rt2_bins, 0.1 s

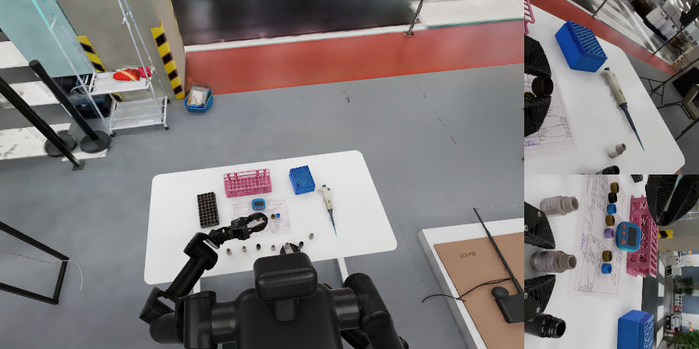R 349 -79 14, 93 20 -32, 21 -98 0, 30. L 450 14 125, 41 -82 -41, -82 -13 -56, 21. Camera -100 46 1366, 54 -3 -84, -10 -99 -3

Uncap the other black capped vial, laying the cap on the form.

0 128 128 128 128 128 128 161 134 128 119 128 138 132 233
